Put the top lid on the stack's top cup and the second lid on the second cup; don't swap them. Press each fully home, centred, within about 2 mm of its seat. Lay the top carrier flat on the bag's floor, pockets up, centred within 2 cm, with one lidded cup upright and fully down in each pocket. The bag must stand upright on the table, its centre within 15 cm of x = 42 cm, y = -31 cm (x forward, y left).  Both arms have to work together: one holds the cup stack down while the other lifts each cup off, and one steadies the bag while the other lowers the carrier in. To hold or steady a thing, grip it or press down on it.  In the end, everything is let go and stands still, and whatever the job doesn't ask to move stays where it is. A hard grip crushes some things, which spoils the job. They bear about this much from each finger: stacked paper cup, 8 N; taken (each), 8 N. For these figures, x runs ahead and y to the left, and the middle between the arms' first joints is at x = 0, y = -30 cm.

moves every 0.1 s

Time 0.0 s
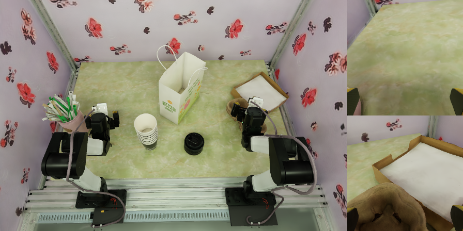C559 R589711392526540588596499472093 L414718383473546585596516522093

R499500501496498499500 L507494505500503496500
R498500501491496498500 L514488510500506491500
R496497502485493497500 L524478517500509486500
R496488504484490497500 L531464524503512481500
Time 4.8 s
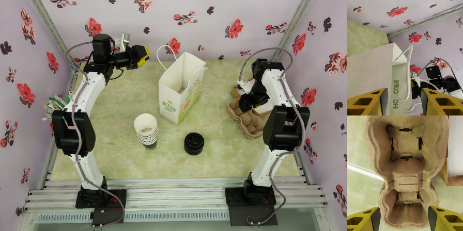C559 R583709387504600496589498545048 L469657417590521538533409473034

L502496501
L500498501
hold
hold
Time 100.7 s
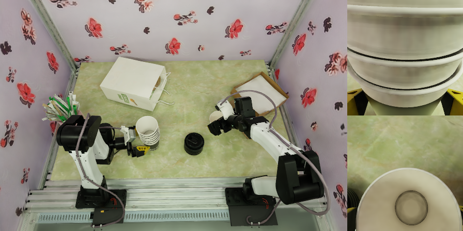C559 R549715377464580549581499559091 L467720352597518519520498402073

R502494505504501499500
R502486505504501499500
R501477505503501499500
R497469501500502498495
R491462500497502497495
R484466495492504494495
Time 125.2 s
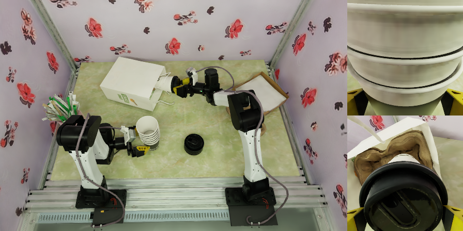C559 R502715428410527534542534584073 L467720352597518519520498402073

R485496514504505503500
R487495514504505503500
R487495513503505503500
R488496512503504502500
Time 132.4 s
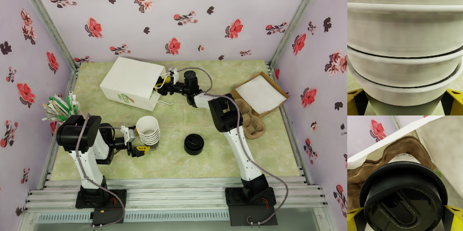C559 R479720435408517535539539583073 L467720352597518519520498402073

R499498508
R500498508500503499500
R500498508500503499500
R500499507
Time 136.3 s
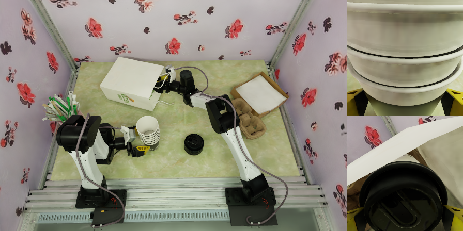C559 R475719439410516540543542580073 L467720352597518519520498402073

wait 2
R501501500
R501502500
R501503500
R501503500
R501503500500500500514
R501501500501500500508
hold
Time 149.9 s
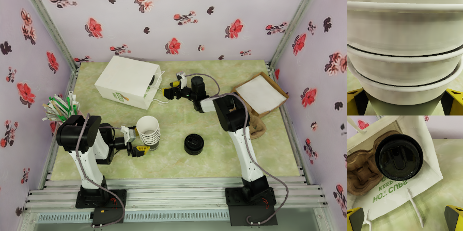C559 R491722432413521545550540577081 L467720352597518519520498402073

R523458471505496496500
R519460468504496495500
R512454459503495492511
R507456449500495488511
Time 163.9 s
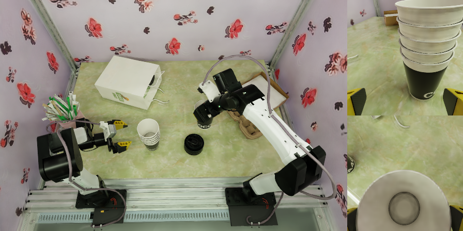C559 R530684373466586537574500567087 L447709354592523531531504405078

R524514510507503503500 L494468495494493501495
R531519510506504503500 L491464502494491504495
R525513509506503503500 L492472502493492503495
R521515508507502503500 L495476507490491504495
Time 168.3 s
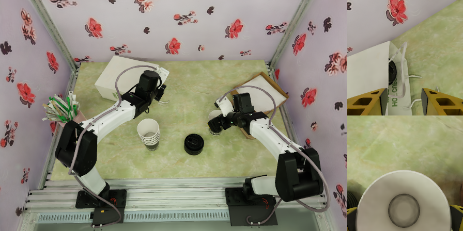C559 R548712379467581549581497559087 L481683403515554583586534462035

hold
hold
hold
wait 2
R500501500500500500505 L501503505
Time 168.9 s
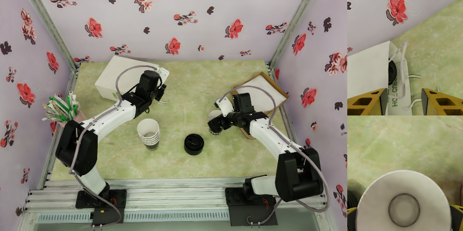C559 R549713378468582548581497559088 L481683404515554583586534462035

R500501500500500500505 L502507510499500499500
R499490501 L502512516
R494471509504499502500 L502514520
R487457508503500501495 L502512520
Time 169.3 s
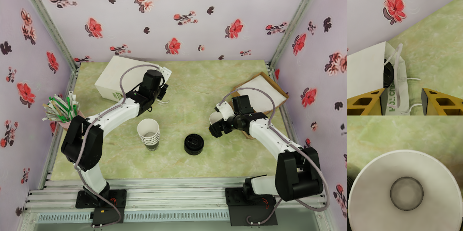C559 R551717374473588540582499558091 L483687408514556582586535462035

R479446507502501500495 L501508520
R470452498497503497495 L500505517
R462464486491504495500 L501504514501502498500
R461480477486507493500 L500502509500502498500
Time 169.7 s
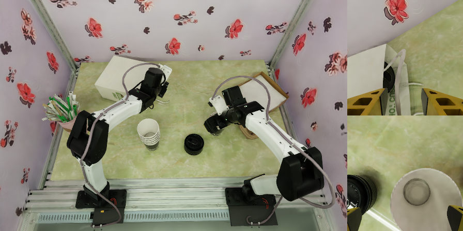C559 R544707372477591535581498559086 L483689412513555582586535463035

R464491475483510491500 L500502505500502498500
R476492484489510494500 L500500503500502498500
R476493486490510495500 L499501502500503498500
R472494485489511494500 L499501502499503499500
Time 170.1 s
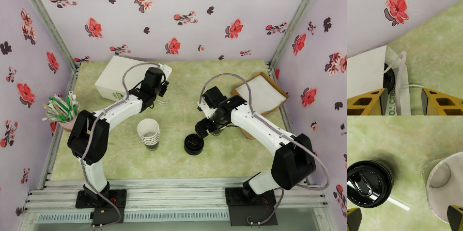C559 R536710363492598517584497554086 L484689413514554583586534463035

R471492490493508497500 L499502502
R471497490493508498500 L499502501
R477500491494508498500
R474501493494507498500 L501502500
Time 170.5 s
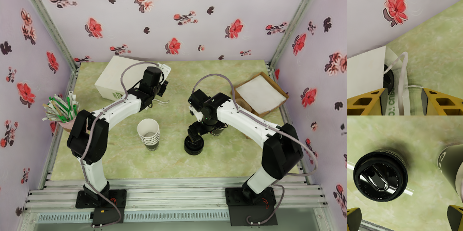C559 R530714358501600505586496551086 L483689413516555582586533461035

R474500494495506500500
R478498497497505501500
R480497499499505503500
R480497500500504503500
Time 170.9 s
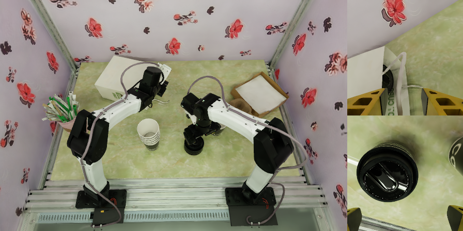C559 R528717356507600498588495548086 L483689413516555582586533461035

R480498500500503504500
R480498501500502504500
R480498501501502504500
R479498501500502504500
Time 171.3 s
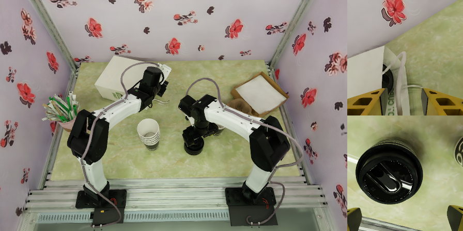C559 R527720354509600496588494546086 L483689413516555582586533461035

R479496502501502505500
R481494503502502505500
R482491504502501506500
R482491504502501506500
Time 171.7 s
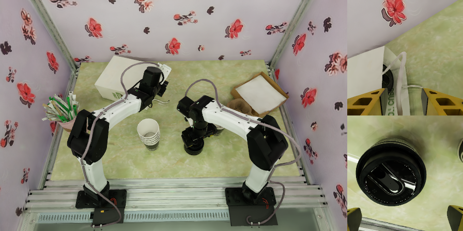C559 R527721354510599495589493546086 L483689414516555582586533461035

R482491504502501506500
R482491504502501506500
R484492503502500506500
R489496501501500504500
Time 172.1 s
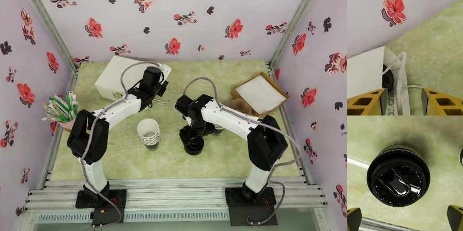C559 R524719355507600497589495545086 L483689414516555582586533461035

R494499501500500503500
R495499501
R496499502
R497500502
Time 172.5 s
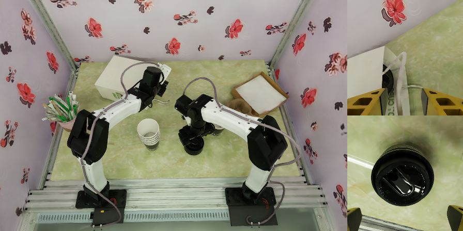C559 R523718355506600496589496545086 L483689414516555582586533461035

R498500503
R498500502
R499500502
R499500502
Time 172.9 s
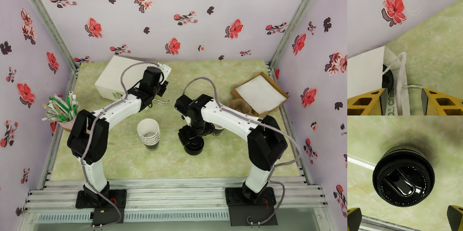C559 R522718355505600497589497545086 L483689414516555582586533461035

hold
hold
hold
R495506506503500502500 L500500499500500500465
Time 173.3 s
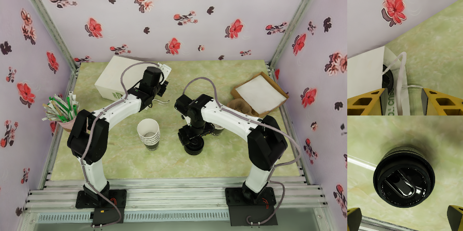C559 R522718355505600497589497545086 L483689414516555582586533461025

R490512511505500504500 L500500499500500500465
R491512510504500504500 L500500499500500500486
R498518503501500501500
R505522496498500498500
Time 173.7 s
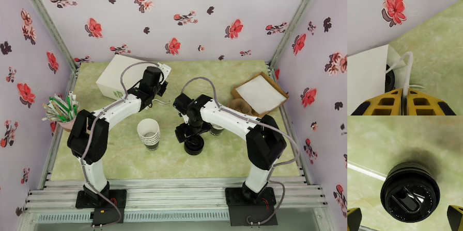C559 R519720359500600502589499545086 L483689414517555582586532461002

R509523492497500496500
R509522492497500496500
R508520493497500497500
R507516494498500497500
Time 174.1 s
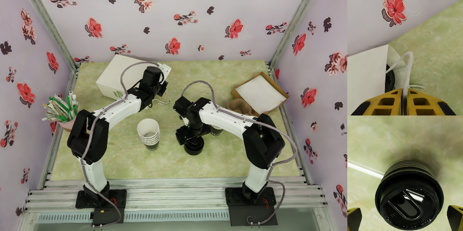C559 R519724358501600500589499545086 L483689414517555582586532461002

R508516493498500497500
R509516492497500497500
R509515492497500497500
R510514491497500496500
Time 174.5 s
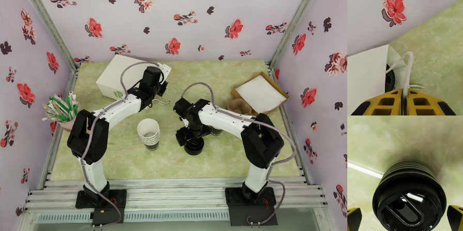C559 R520726358502600500589498545086 L483689414517555582586532461002

R511514491497500496500
R511513491497500496500
R510512492497500496500
R509510493497500497500
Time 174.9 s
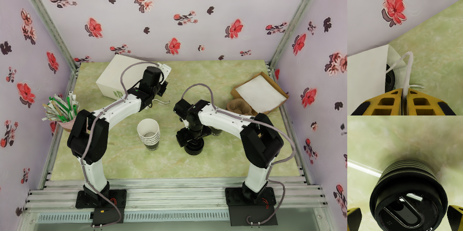C559 R520727357502600499589498545086 L483689414517555582586532461002

R508509493497500497500
R508509493498500497500
R508509493498500497500
R508507494498500497500
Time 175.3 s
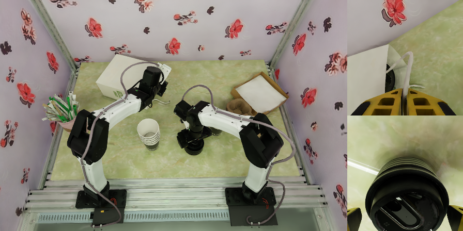C559 R521729356504600498589498545086 L483689414517555582586533461002

R505504496
R502501498
R502501499
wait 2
R501500499500500500495
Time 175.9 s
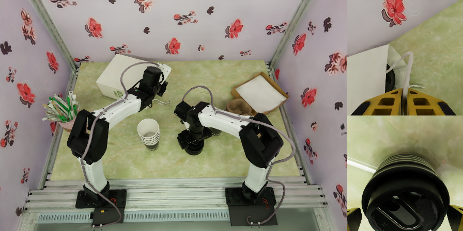C559 R522730355505600497589497545085 L483689414517555582586533461002

R501500499500500500495
R501500499500500500493
R500499500500500500495
hold
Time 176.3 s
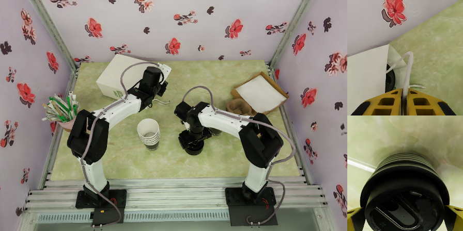C559 R522730355505600497589497545077 L483689414517555582586533461002

hold
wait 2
R500500500500500500495
R500500500500500500495
R500500500500500500494
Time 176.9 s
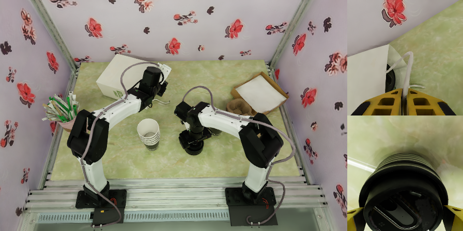C559 R522730355505600497589497545075 L483689414517555582586533461002

R500500500500500500495
R500500500500500500495
R500500500500500500506
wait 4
R500494500
R500489500
R500476500
R500463500
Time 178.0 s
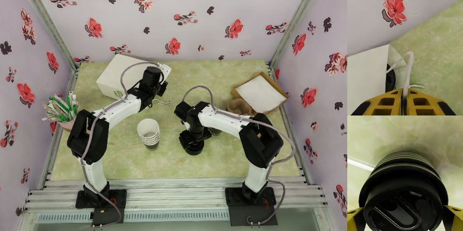C559 R522728355506600496589497545074 L483689414517555582586533461002

R501446502
R504436502
R519440505
R533448507
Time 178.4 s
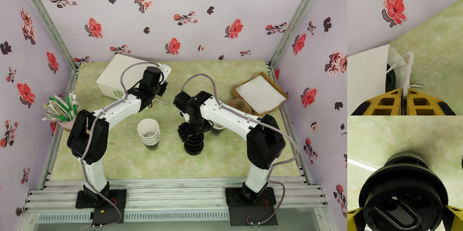C559 R522714358504600498589497545074 L483689414517555582586533461002

R546464510
R548475512
R543480512500497500500
R540482512501496501500
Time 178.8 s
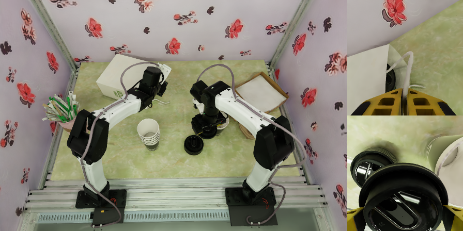C559 R536710363505600496591497542074 L483689414517555582586533461002

R537483511501495501500
R533485509501495501500
R528486507501495501500
R518486503501495501500
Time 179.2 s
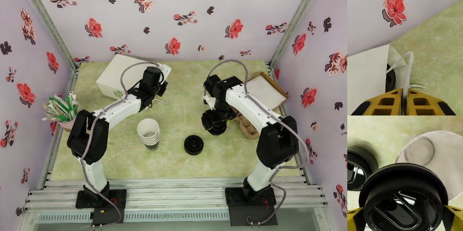C559 R546709367506600495590497543074 L483689414517555582586533461002

R515486502502496501500
R513485502502496501500
R514485503502497501500
R513485503502498501500
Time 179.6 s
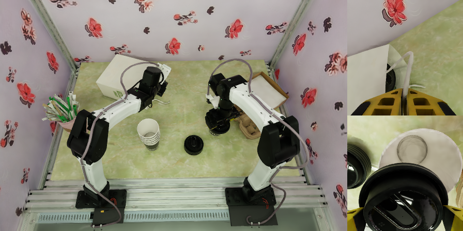C559 R550709368506600494590497544074 L483689414516555582586533461002

R512485504503498501500
R511485504503498502500
R511484505503499502500
R510484504503499501500
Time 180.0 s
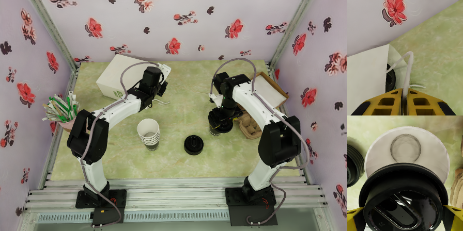C559 R553709369506600494590498544074 L483689414516555582586533461002

R506484503503499501500
R504485502503498501500
R503485502503498501500
R503485502503499501500
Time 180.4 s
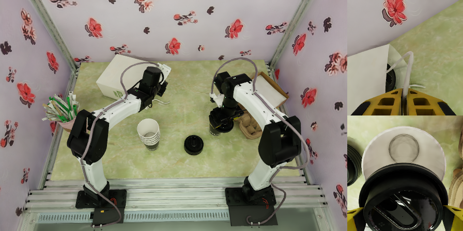C559 R553709369506600494589498545074 L483689414516555582586533461002

R503485502503499501500
R503485502503499501500
R502487501503500501500
R502491499
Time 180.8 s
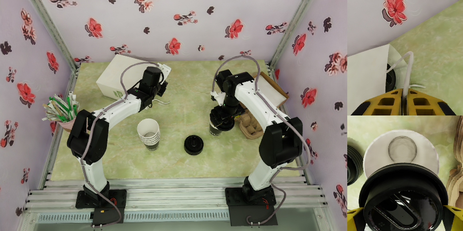C559 R554706370505600496589497545074 L483689414516555582586533461002

R501495499
hold
hold
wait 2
R497503507
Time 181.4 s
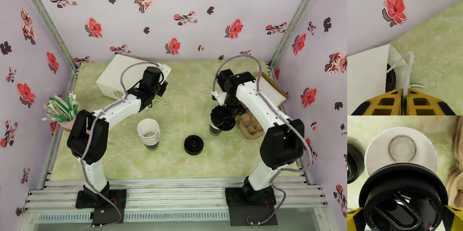C559 R554705370505600497589497545074 L483689414516555582586533461002

R493504513502501501500
R491507517
R490512517
R490515517
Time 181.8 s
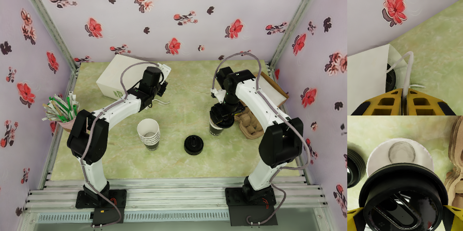C559 R553704372504600498589497545074 L483689414516555582586533461002

R490514516
R491513515501500501500
R491514515
R491514513
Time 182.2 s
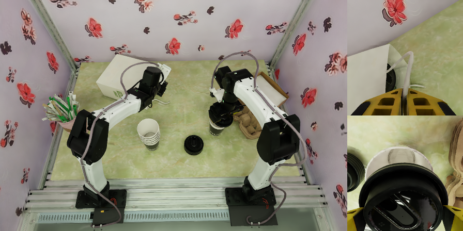C559 R552705374504600497589497545074 L483689414516555582586533461002

R492515510500500500500
R494515507499500500500
R494514506
R494513506
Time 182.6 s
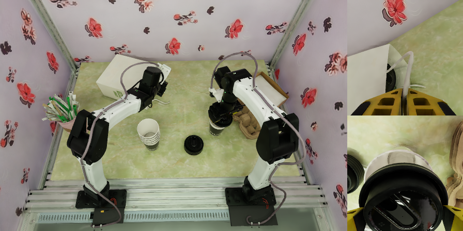C559 R552706375505600497589497545074 L483689414516555582586533461002

R494513506
R494513506
R494513506
R494511505
R495507502
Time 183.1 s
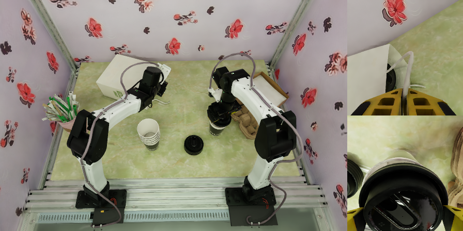C559 R551709376505600497589497546074 L483689414516555582586533461002

R497504499
R499502498
R500502497
R501502497
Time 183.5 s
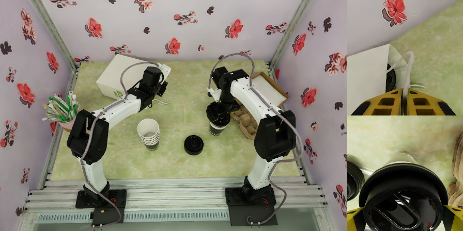C559 R551709377504600498589497546074 L483689414516555582586533461002

R501502497
R500502497
R500501498
hold
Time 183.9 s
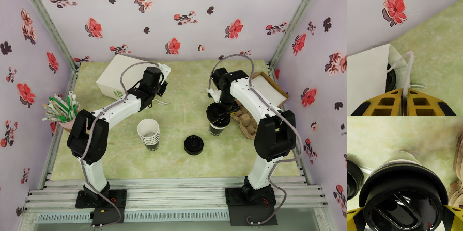C559 R551710376505600497589497545074 L483689413516555582586533461002

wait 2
R499501501
R499502503501500501500
R499504503
R499506503
R499506503
R499506503
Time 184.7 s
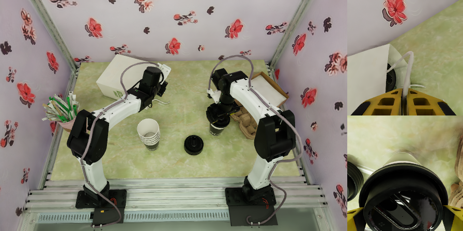C559 R551711376504600497589497545074 L483689413516555582586533461002

R499507503
R499507502
R500508501
R501508501
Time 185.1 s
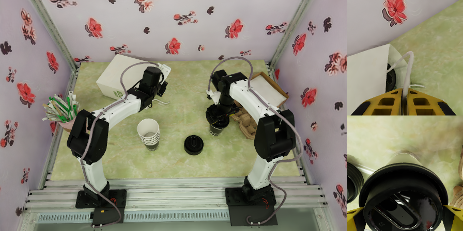C559 R550713376504600497589498545074 L483689413516555582586533461002

R502507500500500499500
R503507499
R503507499
R503507499
